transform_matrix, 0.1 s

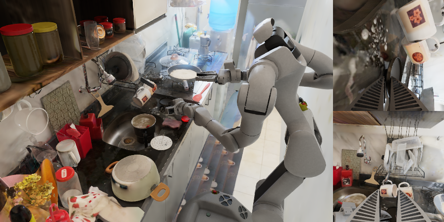R 335 -311 262, 98 13 -14, 14 -99 9, 35. L 510 -297 30, 66 -62 -42, 30 -29 91, 10. Camera 15 1003 934, 30 -77 -56, -93 -37 0
right matrix: 0.129 0.142 0.981 0.335 0.104 -0.986 0.129 -0.311 0.986 0.085 -0.142 0.262; gripper: 0.035
left matrix: 0.689 0.303 0.659 0.510 0.725 -0.293 -0.623 -0.297 0.004 0.907 -0.421 0.030; gripper: 0.010

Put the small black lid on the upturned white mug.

right gripper: 0.034
left matrix: 0.688 0.303 0.660 0.509 0.726 -0.293 -0.622 -0.294 0.005 0.907 -0.422 0.033; gripper: 0.005
